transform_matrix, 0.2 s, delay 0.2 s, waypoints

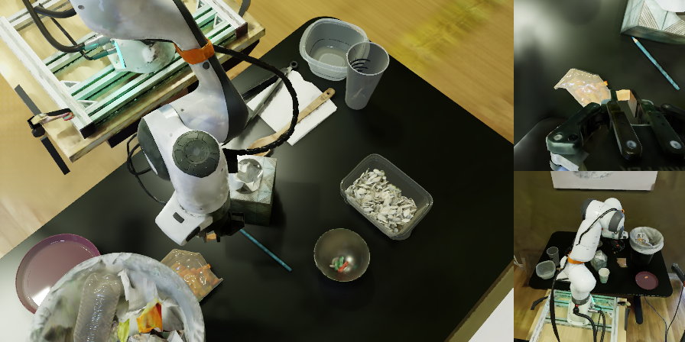R 509 -186 141, -1 0 -100, 61 79 -1, 22. Camera 863 -366 1168, -35 30 -89, 64 77 0
matrix: -0.792 0.610 -0.011 0.509 0.610 0.792 -0.002 -0.186 0.007 -0.008 -1.000 0.141; gripper: 0.022

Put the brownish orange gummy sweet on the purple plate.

matrix: -0.772 0.636 0.000 0.442 0.636 0.772 0.000 -0.234 0.000 0.000 -1.000 0.141; gripper: 0.000
